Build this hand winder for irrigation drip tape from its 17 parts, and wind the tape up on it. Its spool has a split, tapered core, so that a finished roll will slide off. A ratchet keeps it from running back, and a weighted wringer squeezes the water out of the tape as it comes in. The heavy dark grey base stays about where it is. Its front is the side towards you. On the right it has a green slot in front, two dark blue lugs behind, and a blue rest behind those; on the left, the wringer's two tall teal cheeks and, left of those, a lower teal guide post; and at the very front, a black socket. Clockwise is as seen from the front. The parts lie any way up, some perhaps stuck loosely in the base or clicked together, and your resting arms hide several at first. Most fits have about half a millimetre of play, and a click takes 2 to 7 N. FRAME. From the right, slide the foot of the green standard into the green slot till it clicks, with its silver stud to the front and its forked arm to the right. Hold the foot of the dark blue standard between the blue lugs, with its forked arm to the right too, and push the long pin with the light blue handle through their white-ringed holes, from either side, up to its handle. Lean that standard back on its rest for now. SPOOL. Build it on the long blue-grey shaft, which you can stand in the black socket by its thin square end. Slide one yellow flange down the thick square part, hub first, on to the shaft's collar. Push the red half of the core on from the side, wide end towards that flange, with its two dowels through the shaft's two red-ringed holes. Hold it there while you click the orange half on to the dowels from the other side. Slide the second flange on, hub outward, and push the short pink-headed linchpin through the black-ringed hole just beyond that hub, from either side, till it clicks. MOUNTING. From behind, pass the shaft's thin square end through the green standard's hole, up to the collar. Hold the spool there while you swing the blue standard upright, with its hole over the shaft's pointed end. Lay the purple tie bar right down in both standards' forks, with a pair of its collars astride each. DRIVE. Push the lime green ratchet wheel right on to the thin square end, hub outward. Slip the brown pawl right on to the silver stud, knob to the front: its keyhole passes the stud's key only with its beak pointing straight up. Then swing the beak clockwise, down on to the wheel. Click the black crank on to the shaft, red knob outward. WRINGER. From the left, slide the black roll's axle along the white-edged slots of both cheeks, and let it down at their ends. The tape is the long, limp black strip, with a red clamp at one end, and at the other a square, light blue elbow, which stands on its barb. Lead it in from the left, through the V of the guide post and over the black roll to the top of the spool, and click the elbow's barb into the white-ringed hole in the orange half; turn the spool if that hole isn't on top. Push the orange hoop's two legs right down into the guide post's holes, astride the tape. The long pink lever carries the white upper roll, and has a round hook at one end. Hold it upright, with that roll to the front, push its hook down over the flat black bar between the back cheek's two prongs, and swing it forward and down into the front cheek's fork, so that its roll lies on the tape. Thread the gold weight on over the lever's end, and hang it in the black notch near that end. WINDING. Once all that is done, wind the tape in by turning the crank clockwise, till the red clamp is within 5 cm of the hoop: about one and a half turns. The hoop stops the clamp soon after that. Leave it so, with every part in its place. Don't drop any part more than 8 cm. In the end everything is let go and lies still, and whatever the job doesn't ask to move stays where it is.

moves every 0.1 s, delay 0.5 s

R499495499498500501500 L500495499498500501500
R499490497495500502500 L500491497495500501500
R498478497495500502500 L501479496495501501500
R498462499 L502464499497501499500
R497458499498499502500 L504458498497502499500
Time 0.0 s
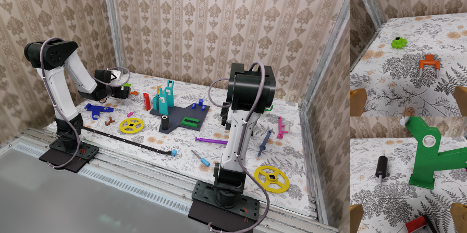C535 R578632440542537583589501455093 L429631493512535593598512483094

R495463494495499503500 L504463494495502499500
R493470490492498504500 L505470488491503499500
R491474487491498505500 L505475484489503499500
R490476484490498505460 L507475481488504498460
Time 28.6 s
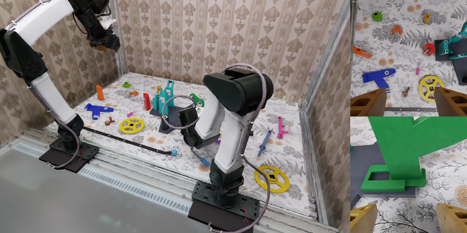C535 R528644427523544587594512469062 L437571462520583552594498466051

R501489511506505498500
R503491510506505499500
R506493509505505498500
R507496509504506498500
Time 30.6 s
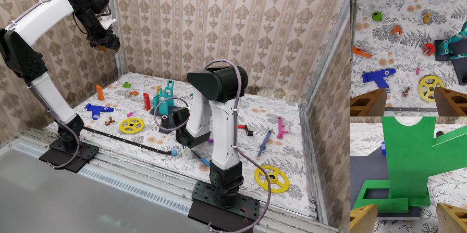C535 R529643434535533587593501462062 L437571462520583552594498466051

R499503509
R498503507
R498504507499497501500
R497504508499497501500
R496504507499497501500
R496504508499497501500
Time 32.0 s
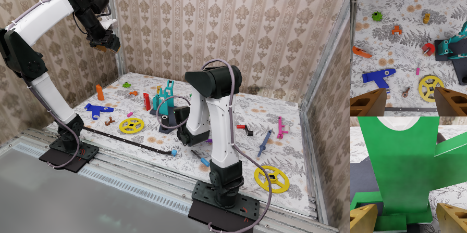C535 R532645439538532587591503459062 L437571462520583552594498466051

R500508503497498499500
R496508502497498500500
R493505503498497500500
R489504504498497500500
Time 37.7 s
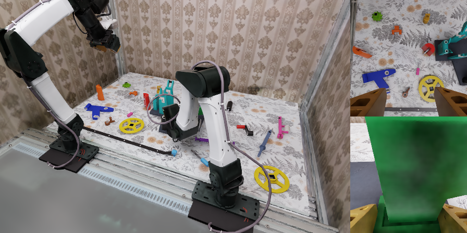C535 R523647446540533586591501458063 L437571462520583552594498466051

R498488458496500496500 L514493487503510496500
R502490467496501496500 L514493486503510496500
R511482470496496496500 L520501483503514495500
R521476469495491495500 L525511480502518496500
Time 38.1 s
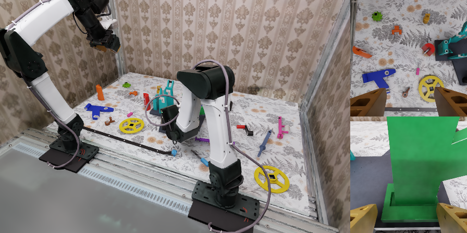C535 R519645440534535587593503462063 L437571462520583552594498466051

R522481474496492495500 L522512485501516497500
R521482483495488494500 L527512484502518496500
R523490488493485491500 L530513484503520495500
R524497488492487491500 L527511484503518495500
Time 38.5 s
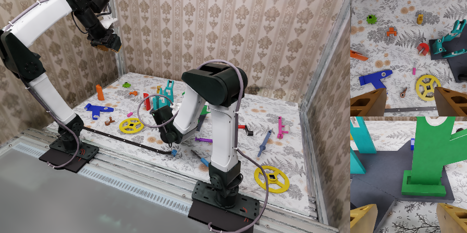C535 R512640431528536589595504469063 L440569459525582552592497460051

R521491491494486492500 L528511483503519494490
R516491492494483493500 L531511482503521494490
R515496492494486493500 L527510484503518495494
R514495490495486494500 L529512484502519495500
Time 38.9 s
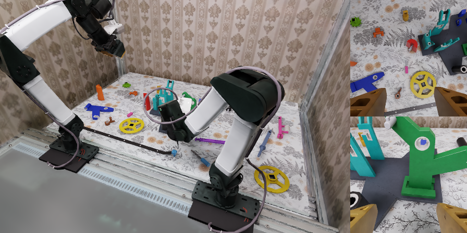C535 R515630425517536592598507479063 L445575453534582547584496447051

R512499489494484493500 L532515483502520494500
R511499490495487494500 L528513484502518495500
R512494491496487495500 L530514481502520494500
R508491492496485496500 L532513480503522493500
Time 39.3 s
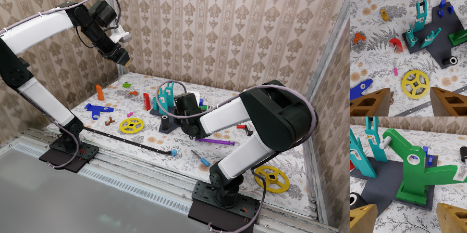C535 R520622424506537593599506491063 L452580448543581540573494432042

R507490494498487497500 L528511483502519494500
R507482495500487497500 L529512481502520494500
R505480493500485497500 L532512479502522493500
R505483494500487498500 L528513481501519494500
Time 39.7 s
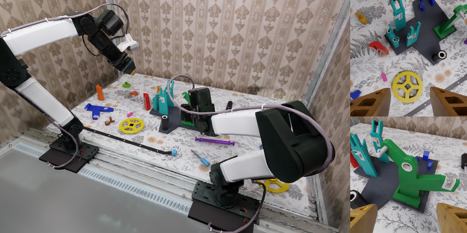C535 R524619423497539592600503502063 L460587443550581532561493421041

R506482494500487498500 L530515480501521494500
R504485493499485498500 L533517479501522494500
R504487493499487498500 L528517482501519496500
R505483492500486498500 L530519479500521496500
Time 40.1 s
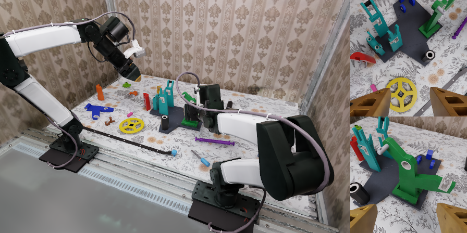C535 R527617422488542590599503512063 L466591438557579523546493411041

R504482491500484499500 L532519478501522495500
R504485492501487499500 L527516480501519495500
R504484491500486499500 L528519478500521495500
R503485488499483499500 L530519477500522494500
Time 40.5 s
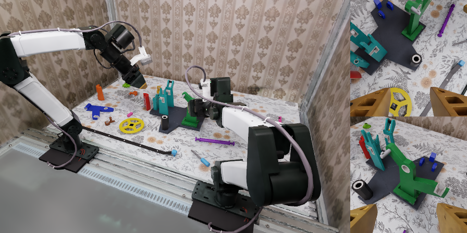C535 R530612421479544587598503522063 L474596433563576513529492405041

R503486490499486499500 L526516480500519495500
R505481490500485499500 L528519477500521495500
R505482487498482500500 L530518475500523494500
R505485488499485500500 L525514479500520495500
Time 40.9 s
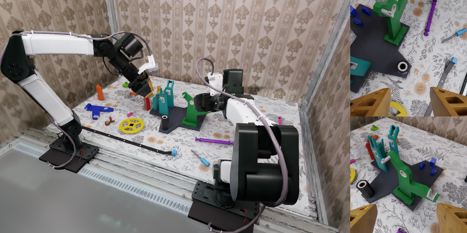C535 R532607420471544585595503531063 L481602428566575502512493401041

R506481489501485500500 L525518476500521495500
R503481487501484500500 L527518474500523495500
R502484489501487501500 L523515477499520495500
R504484490502489501500 L525518476499521495500
